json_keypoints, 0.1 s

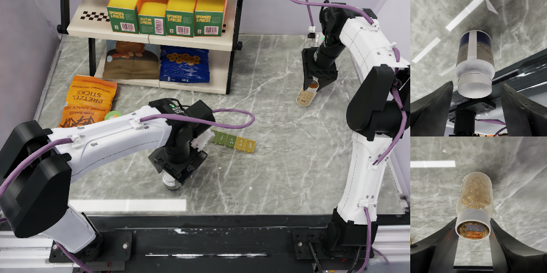R 466 -323 87, 15 0 -99, -1 -100 0, 39. L 172 109 82, -1 1 -100, -64 -76 0, 62. Camera -52 32 755, 45 -2 -89, -1 -100 2
{"right": {"points": [447.2, -323.1, 205.5, 465.8, -294.0, 86.9, 465.3, -352.8, 87.0]}, "left": {"points": [173.1, 108.2, 202.1, 145.8, 78.0, 82.0, 198.4, 140.4, 82.1]}}

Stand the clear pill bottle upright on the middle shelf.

{"right": {"points": [447.0, -323.0, 205.6, 465.6, -313.4, 87.1, 465.4, -333.4, 87.1]}, "left": {"points": [172.3, 109.6, 206.1, 145.1, 79.2, 86.1, 197.9, 141.6, 86.1]}}
